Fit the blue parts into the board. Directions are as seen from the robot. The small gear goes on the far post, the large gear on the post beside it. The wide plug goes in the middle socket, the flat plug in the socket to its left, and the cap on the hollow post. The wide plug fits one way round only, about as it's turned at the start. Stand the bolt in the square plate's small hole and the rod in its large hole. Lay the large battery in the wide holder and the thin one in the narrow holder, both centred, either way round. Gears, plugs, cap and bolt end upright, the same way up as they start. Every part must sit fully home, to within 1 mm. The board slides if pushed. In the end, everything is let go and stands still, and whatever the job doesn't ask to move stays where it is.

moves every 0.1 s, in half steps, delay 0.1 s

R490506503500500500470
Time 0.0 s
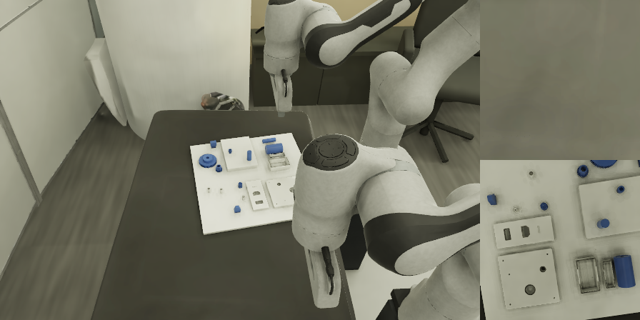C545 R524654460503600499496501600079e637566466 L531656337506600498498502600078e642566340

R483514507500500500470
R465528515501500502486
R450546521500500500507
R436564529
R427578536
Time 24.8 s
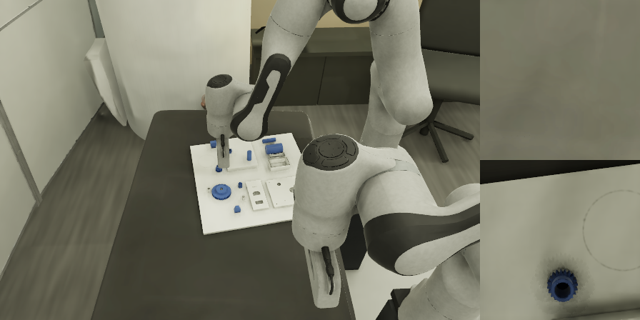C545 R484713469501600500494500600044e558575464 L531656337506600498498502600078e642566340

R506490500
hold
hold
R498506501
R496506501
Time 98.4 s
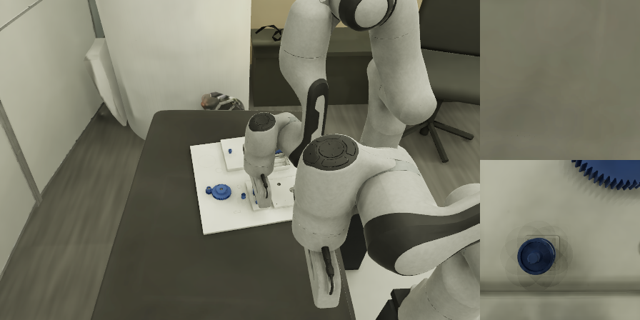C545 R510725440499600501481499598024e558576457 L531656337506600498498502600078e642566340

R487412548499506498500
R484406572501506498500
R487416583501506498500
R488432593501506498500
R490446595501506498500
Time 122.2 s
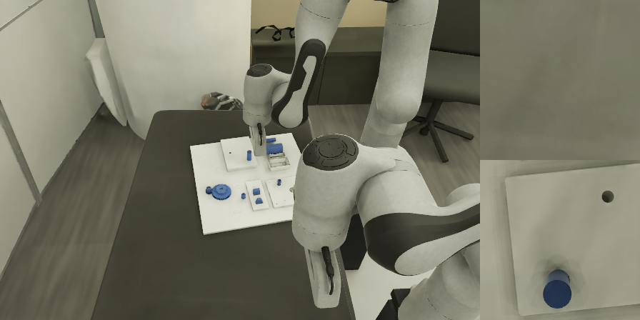C545 R511711479500600500491499600023e574567472 L531656337506600498498502600078e642566340

R503492495
R503492497
R502492499
R502494501
R504496501
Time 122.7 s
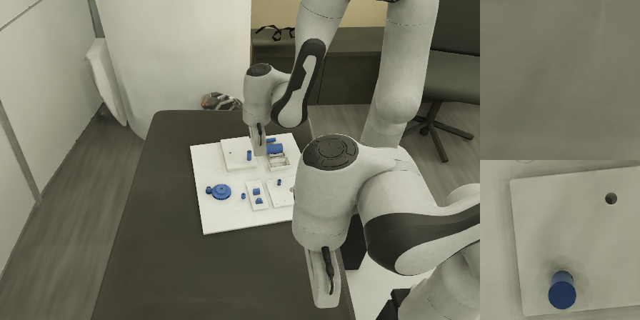C545 R510710479500600500491500600023e574567472 L531656337506600498498502600078e642566340

R504498501
R506500498
R506500498
R504500499
hold
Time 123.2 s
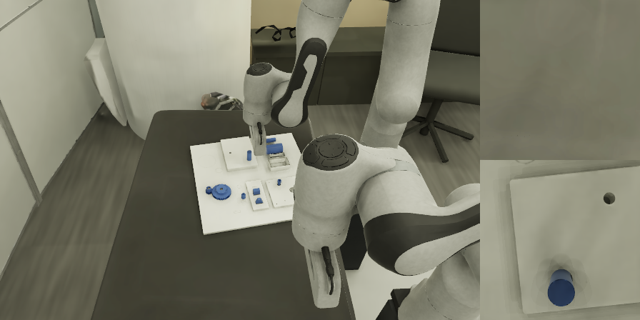C545 R511710479500600500492500600023e575566472 L531656337506600498498502600078e642566340

hold
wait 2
R491514498500502500509
R483528499500502500509
R474544497500502500507
R468556497
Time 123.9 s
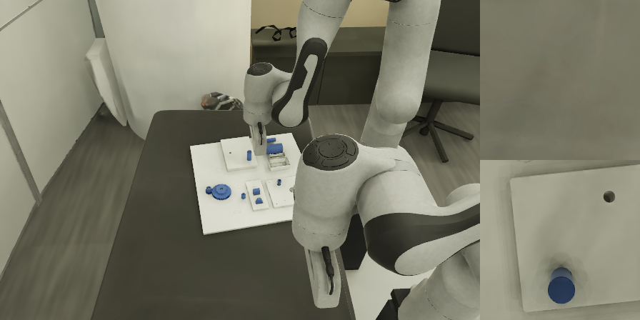C545 R511710479500600500492500600031e574567472 L531656337506600498498502600078e642566340

R466558498
R466562498
R468560497
R470556498
R472550498
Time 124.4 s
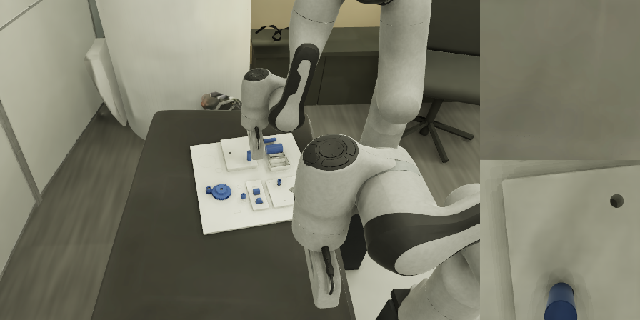C545 R509715479500600500492500600031e569569473 L531656337506600498498502600078e642566340

R474548497
R477546499
R479544498
R480542497
R480540497
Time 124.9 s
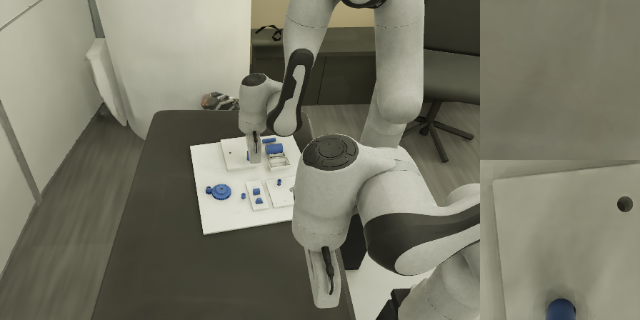C545 R508719479500600499492501600031e564572474 L531656337506600498498502600078e642566340

R482536497
R483532499
R483528499
R483526499
R483526499
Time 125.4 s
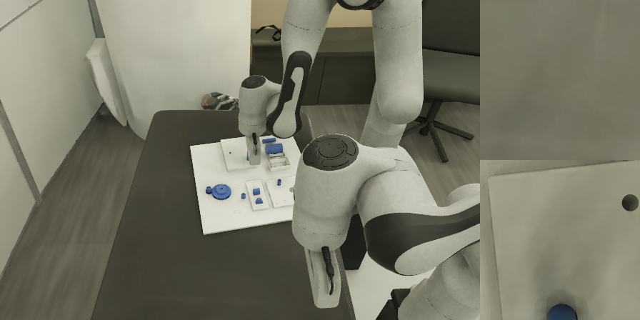C545 R507721478501600499492501600031e562573474 L531656337506600498498502600078e642566340

R483526499
R487526498
R491522497
R495514497
R498506499
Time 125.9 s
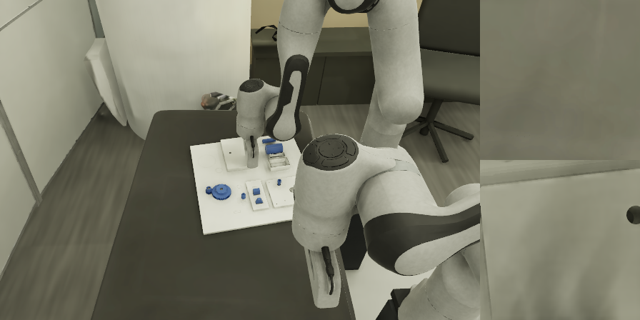C545 R505724478500600500492500600031e559575474 L531656337506600498498502600078e642566340

hold
R502492501
R502492501
R502492501
R502492501
R502492501
R502492501
R502492501
R504492501
R504494501
R506496500
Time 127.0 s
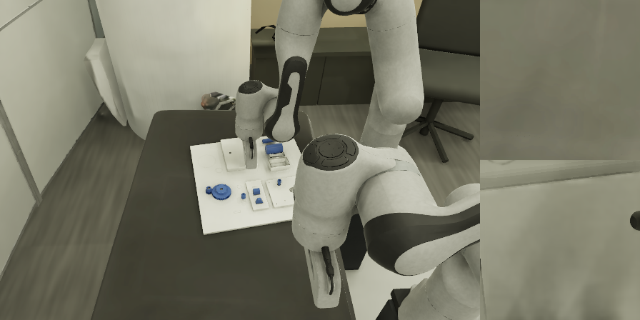C545 R504724478499600500493500600031e558576475 L531656337506600498498502600078e642566340

R508498500
R508498500
R506500500
hold
hold
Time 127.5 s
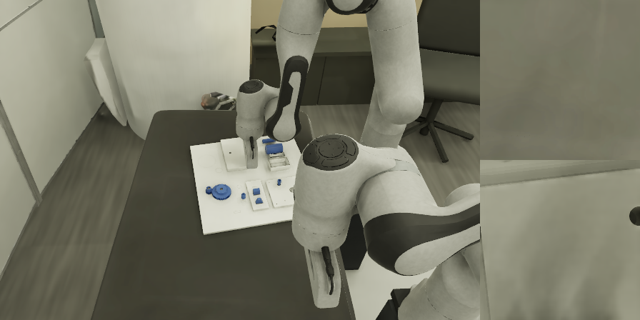C545 R505724478500600500493500600031e558576475 L531656337506600498498502600078e642566340

hold
hold
R498500501500498500480
R498500501500498500480
R498500501500498500490
hold
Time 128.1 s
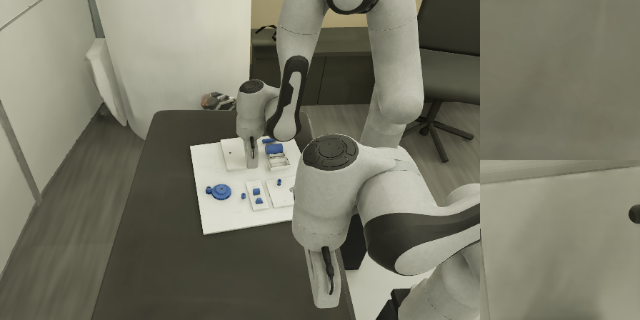C545 R505724478500600500492500600016e559576475 L531656337506600498498502600078e642566340

hold
hold
R498500501500500500506
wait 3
R498496501500500500490
R498492501
R500488500
R500484500
R500474500
